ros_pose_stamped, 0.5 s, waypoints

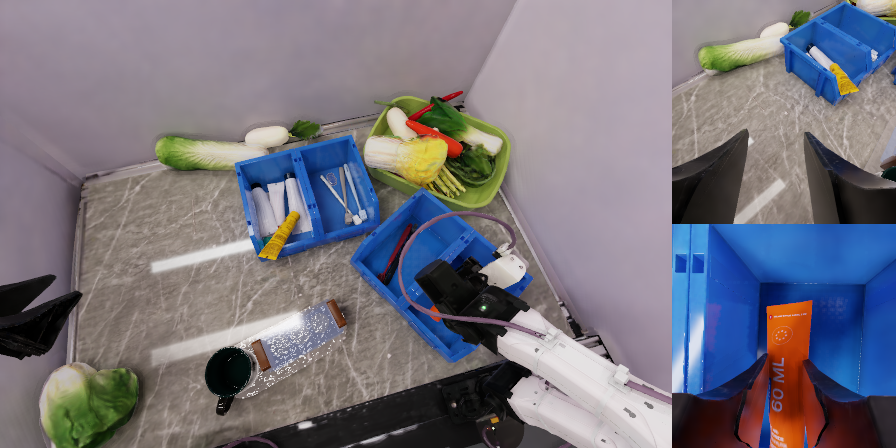R 226 -314 77, 45 -62 -65, -85 -52 -9, 30. L 334 366 308, 76 -63 -17, -64 -77 0, 50. Camera 140 -4 758, 39 -10 -91, -25 -97 0
right_pose: {position: {x: 0.2264, y: -0.3140, z: 0.0770}, orientation: {x: 0.782, y: -0.460, z: 0.386, w: 0.168}}
right_gripper: {position: 0.0304}
left_pose: {position: {x: 0.3343, y: 0.3663, z: 0.3079}, orientation: {x: 0.720, y: -0.258, z: 0.606, w: 0.217}}
left_gripper: {position: 0.0498}

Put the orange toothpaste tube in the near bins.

right_pose: {position: {x: 0.2095, y: -0.3256, z: 0.0391}, orientation: {x: 0.787, y: -0.450, z: 0.363, w: 0.214}}
right_gripper: {position: 0.0000}
left_pose: {position: {x: 0.3343, y: 0.3661, z: 0.3079}, orientation: {x: 0.720, y: -0.259, z: 0.606, w: 0.217}}
left_gripper: {position: 0.0499}
